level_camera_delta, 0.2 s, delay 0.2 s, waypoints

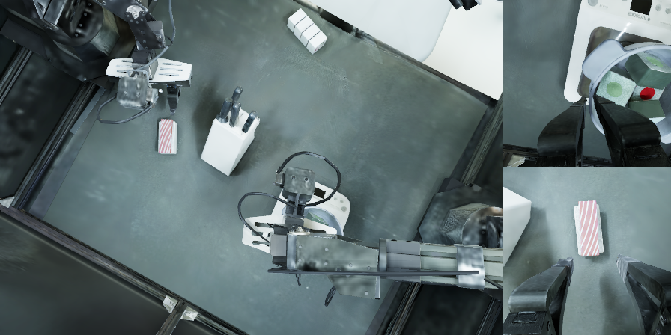R -193 703 182, -4 83 -55, -100 0 7, 44. L 59 669 -69, 1 100 3, 99 -1 -12, 4. Camera 784, 0 100 8, 100 0 0

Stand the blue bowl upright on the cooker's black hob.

R500500500500500500499 L492509496500499501496
